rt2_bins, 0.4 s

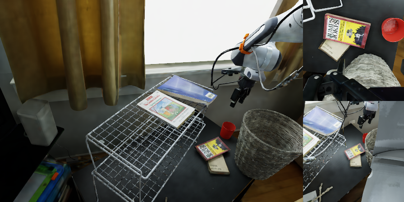R 580 -271 286, -9 13 -99, 32 -93 -16, 88. Camera 11 445 870, 74 -31 -60, -34 -94 7

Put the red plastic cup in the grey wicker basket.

0 140 109 94 114 130 163 0
